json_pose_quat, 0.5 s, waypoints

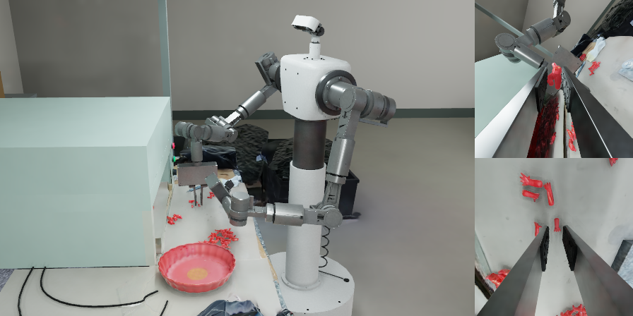R 491 -56 25, 0 0 -100, -98 21 0, 17. L 465 100 181, -6 -100 4, -54 0 -84, 18. Camera 953 1673 878, -33 -88 -34, -94 35 0
{"right": {"position": [0.491, -0.056, 0.025], "rotation": [0.001, 0.629, -0.778, -0.002], "gripper": 0.017}, "left": {"position": [0.465, 0.100, 0.181], "rotation": [0.223, 0.175, -0.671, 0.685], "gripper": 0.018}}

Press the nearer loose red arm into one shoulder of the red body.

{"right": {"position": [0.491, -0.055, 0.021], "rotation": [0.001, 0.643, -0.766, -0.001], "gripper": 0.015}, "left": {"position": [0.465, 0.100, 0.180], "rotation": [0.222, 0.174, -0.671, 0.685], "gripper": 0.000}}
